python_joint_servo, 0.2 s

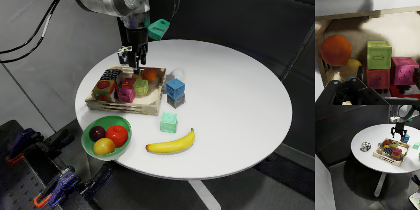R joints -12 35 14 -106 -10 139 -103, 631 18 136, -3 2 -100, -93 -36 2, 77. Camera 214 -417 498, 55 47 -69, 62 -79 -4
arm.servo_j([-0.213, 0.615, 0.246, -1.856, -0.178, 2.430, -1.802])
arm.gripper.move(0.077)

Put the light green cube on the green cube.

arm.servo_j([-0.190, 0.628, 0.235, -1.870, -0.216, 2.486, -1.807])
arm.gripper.move(0.076)
